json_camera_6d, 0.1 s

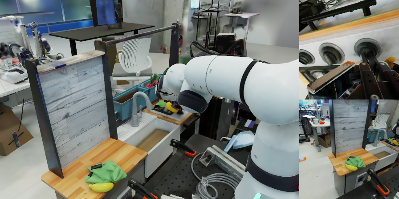R 189 61 1431, 5 62 79, -80 49 -33, 6. Camera 724, 0 -90 -44
{"arm": {"position": [0.189, 0.061, 1.431], "rotation": [0.592, 0.615, -0.521, -0.804, 0.492, -0.333], "gripper": 0.006}}

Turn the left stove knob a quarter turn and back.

{"arm": {"position": [0.190, 0.061, 1.431], "rotation": [0.595, 0.614, -0.518, -0.802, 0.502, -0.325], "gripper": 0.000}}
